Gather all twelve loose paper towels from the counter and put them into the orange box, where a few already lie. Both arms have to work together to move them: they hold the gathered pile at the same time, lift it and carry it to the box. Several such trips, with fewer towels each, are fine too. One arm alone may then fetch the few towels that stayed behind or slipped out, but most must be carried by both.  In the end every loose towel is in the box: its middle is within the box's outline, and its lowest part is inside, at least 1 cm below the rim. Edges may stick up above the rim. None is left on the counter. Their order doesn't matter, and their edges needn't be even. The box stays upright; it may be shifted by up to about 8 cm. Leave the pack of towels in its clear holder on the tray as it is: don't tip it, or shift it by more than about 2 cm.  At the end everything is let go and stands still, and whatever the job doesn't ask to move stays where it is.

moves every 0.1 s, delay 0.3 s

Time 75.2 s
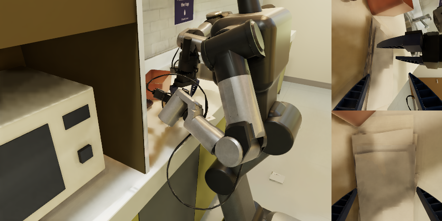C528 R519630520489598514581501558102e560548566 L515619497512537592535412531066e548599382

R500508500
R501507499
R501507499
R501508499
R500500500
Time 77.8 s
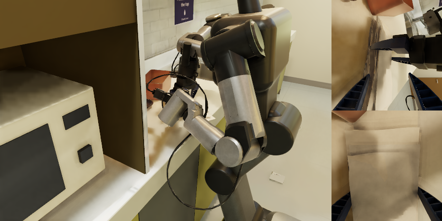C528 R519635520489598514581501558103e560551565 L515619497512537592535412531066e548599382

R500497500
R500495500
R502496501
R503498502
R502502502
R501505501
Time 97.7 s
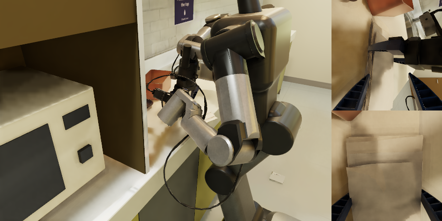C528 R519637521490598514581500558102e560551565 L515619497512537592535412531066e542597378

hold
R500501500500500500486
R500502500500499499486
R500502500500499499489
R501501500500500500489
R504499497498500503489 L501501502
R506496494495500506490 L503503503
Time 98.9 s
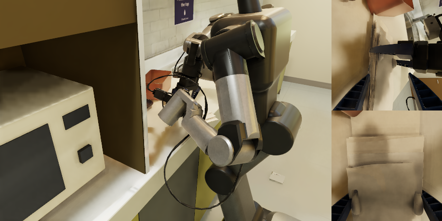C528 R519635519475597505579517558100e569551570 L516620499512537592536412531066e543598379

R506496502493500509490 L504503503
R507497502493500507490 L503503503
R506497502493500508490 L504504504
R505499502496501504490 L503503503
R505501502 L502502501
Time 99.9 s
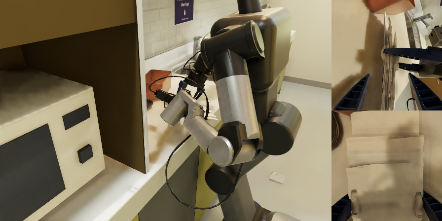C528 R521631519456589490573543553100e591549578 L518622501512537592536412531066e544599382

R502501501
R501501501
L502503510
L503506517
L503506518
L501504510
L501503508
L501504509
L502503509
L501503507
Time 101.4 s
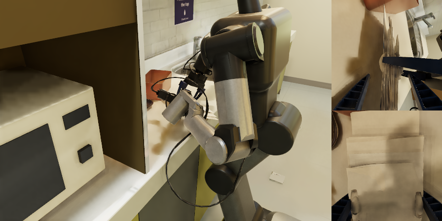C528 R521631519456589490573543553100e591549578 L519626511512537592536412531066e544604390

Le495499498
L500500500500499500460e495499497
L500500500499500500460
L500500500499500500460
L499500500500500500479
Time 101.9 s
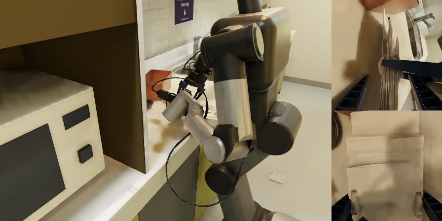C528 R521631519456589490573543553100e591549578 L519627512512537592535412531053e543604391

L499502499500500500489
L499502499499500500493
L499502499499500500494
L499501499500500501495
L499501499500500501495
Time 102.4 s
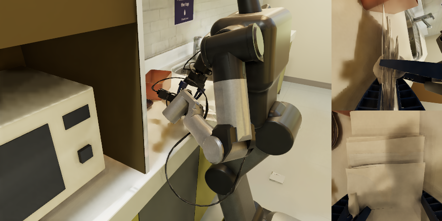C528 R521631519456589490573543553100e591549578 L520626513512537592535411530019e542604391

L499501499500499500505
hold
hold
hold
hold
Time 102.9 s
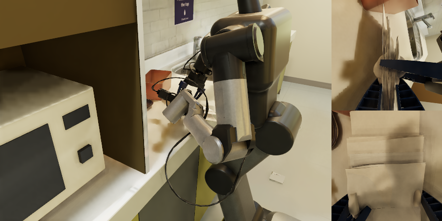C528 R521631519456589490573543553100e591549578 L520626513512536592535411530018e542604391

R502499500 L500499499
R502497500 L501497499
R503491499 L502492498499500499500
R503486499 L502487497
R503480499501499500490 L501480497501500500500
R503476499502499499490 L501477497
R500471499 L499472498502499499500
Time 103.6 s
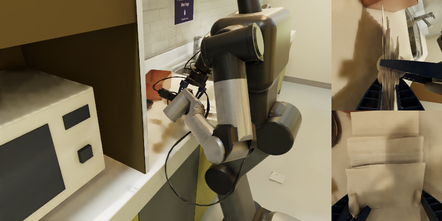C528 R523629518457589489574542552100e591547578 L521624512513537592534411531018e543604390

R499468500503500500490 L498469498
R495461504505500500490 L493463501504499500500
R490456507506500501490 L489458505506499501500
R484457511507499503490 L483459509508499502500
R480460514508499503490 L480463512508499502500e474503512
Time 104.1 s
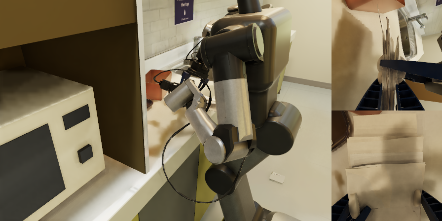C528 R525615517460591492576538553100e588539578 L523610511514535593532410529018e541604391

R479473516506500502490e493490497 L478475514505499501500e472503514
R478484516504500502490e496499499 L477485515503499501500
R478491518 L477492517
R477493520 L476494519501500500500
R475494522 L474495522
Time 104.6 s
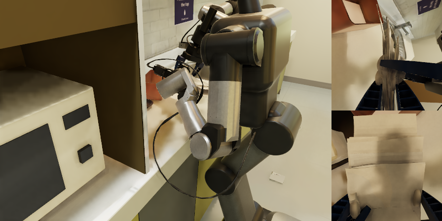C528 R516600524458591501574534557100e584530577 L514595517513525596533408520018e531606398

R473494524501501501490 L472495523501500501500
R472495525 L471496524
R471495526 L470496525e471493519
R479496518 L478497518e477493511
R480497518 L479498517501499500500
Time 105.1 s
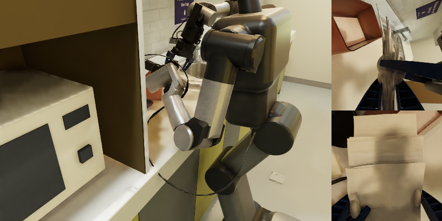C528 R504598535458591502575533558100e583530577 L503593528514524596533408518018e519605409

R477498521501499500490 L476499520
R477497521 L476498521
R480497518 L479498517
R483497514 L482498514e484491509
R486497511 L485498511e485491506
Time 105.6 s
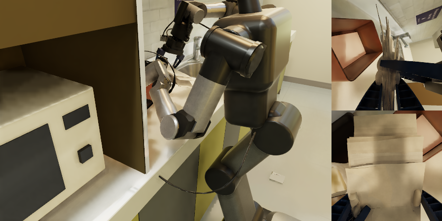C528 R494597545458591502574533558100e580532576 L492593538514523596533407518018e509602417

R489498509e493506498 L488499509
R491498507e494506498 L490499507
R492499506 L492500506
R493498506 L492499505
R494498506 L493499505
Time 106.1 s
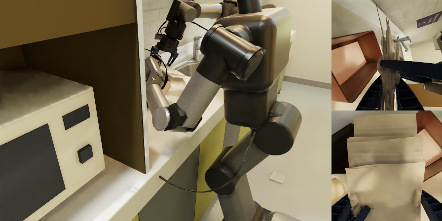C528 R488597551458591502575533558100e577533576 L486592544514523596533407518017e504599422

R493497505 L493499505
R493497505 L493499504e492495501
R495497503 L495498502e493495499
R498498501 L497499501
R498498501 L498499500
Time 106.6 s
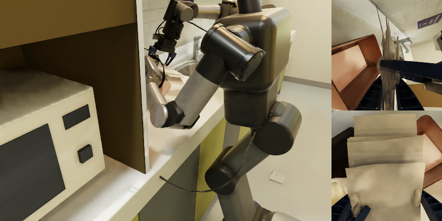C528 R485597553458591502575533558100e576534575 L483592547514523596533407518017e502598424

R498497501 L498499500
R498498500 L498499500
R498498500 L498499500
R499498500 L498499500
R499498500 L498499500
R499498500
hold
L498500500500500500540
L498500500500500500540
R499498500 L500498500500500500527
R498499500 L502497501501500500507
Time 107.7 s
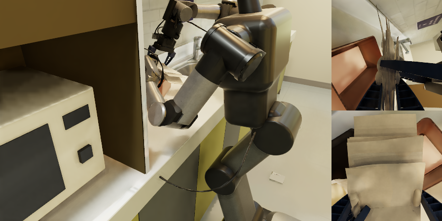C528 R485597554458591503575533558100e575534575 L482593547513524596533407518029e500597424

L502499500
hold
hold
L500495485500491500500
L498491469501482500500
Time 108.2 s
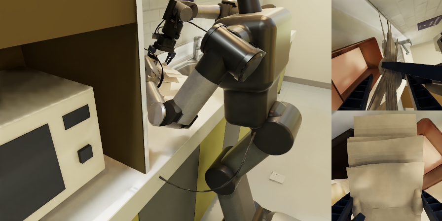C528 R485597554458591503575532558100e575534575 L482592546513523596533407518056e502598422

L501496456502481501500
L502502450502482500500
L507509443501484500500e569519465
L511514438500486500500e576510460
R498500499500511496490 L516516439500491498500
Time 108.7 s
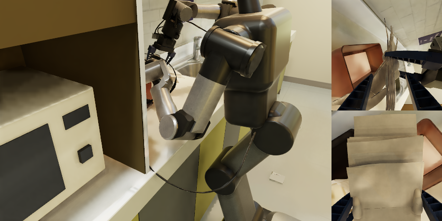C528 R485596554458591503575533558100e574534574 L482590531487521597528407524056e516603410

R496499498499521493490 L520514442500497499500
R495499495498523492490 L526513444
R496499498497523492490 L530513445e544457436
R497500498496523493490 L519509467e529471464
R497499497495524493490 L505506488
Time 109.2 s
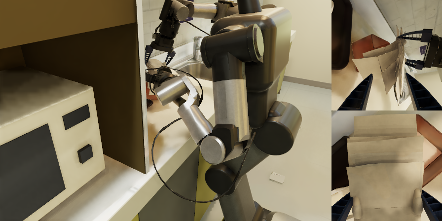C528 R483596553467594510589528537100e568533571 L491595502476519595526407526056e542602387

R498499497493523493490
R497498498492523495490
R498498499490524496490
R499498498489524497490
R500504500483514500490
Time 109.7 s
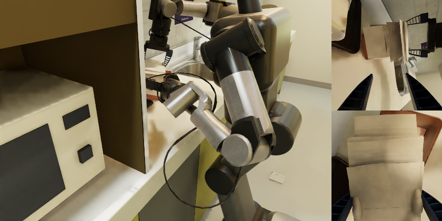C528 R482596552482598510598518494100e558532565 L495597494476521595525407527056e550593375

R501511501478504504490
R502516508476503505490
R503516507475503505490
R504523513480503505490
R506531520485503503490
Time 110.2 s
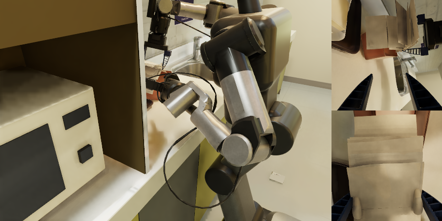C528 R481598551480596481595513470100e559537566 L495597494476521595525407527056e550593375

R508534520487502502490
R507533518487502502490
R505520511492502501490
R503508503497502499490
R500499498
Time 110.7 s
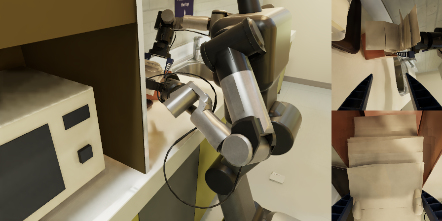C528 R483611559472585456593512466100e563547568 L495597493476521595525407527056e550593375

R500500498
hold
R501500498
hold
hold
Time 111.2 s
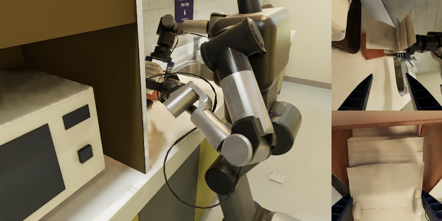C528 R483613560472584454592511464100e562549567 L495597494476521595525407527056e550593375

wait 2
R501502503501500499490
R501504505503500499490
R501503509504500499490
R502501512504500500490
R503501515503500500490
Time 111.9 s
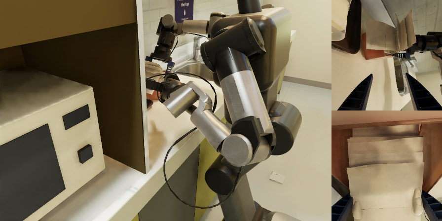C528 R484614561473585455593510464100e562549566 L495597493476521595525407527056e550593375

R504501515503500499490
R502500509
R500500502
R500500500500499500514
hold
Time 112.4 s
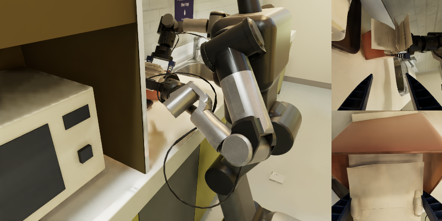C528 R485614567474588459593511464100e561548566 L495597493476521595525407527056e550593375

hold
hold
hold
hold
hold
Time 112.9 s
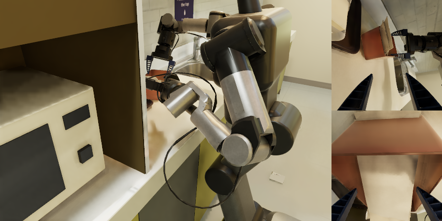C528 R485614567474587459593511465102e560547566 L495597493476521595525407527056e550593375

hold
R502490504
R504479507
R505471505503501506500
R505475499504501508500
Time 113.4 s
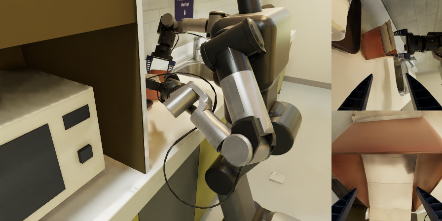C528 R486613566475588459593510465102e563547567 L495597493476521595525407527056e550593375

R513470493508499511500
R510479495505499508500
R506491499502499503500
R502502501
hold
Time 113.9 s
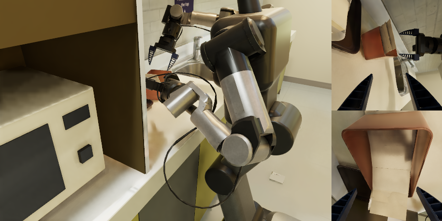C528 R489599566464587466591525467102e575544574 L495597493476521595525407527056e550593375

hold
hold
hold
hold
hold
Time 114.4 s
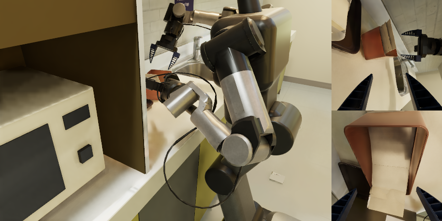C528 R489600566464587466591524466102e578544576 L495597493476521595525407527056e550593375

hold
hold
hold
hold
hold
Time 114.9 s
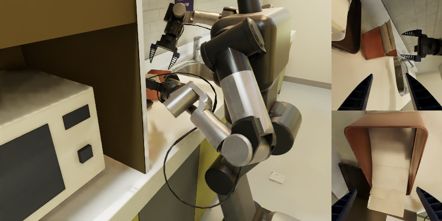C528 R489600566464587466591524466102e578544576 L495597493476521595525407527056e550593375

hold
hold
hold
hold
hold
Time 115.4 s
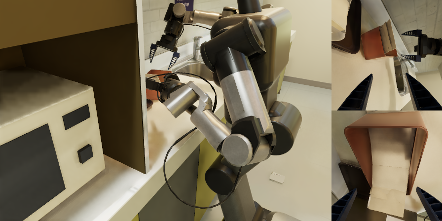C528 R489600566464587466591524466102e578544576 L495597493476521595525407527056e550593375

done
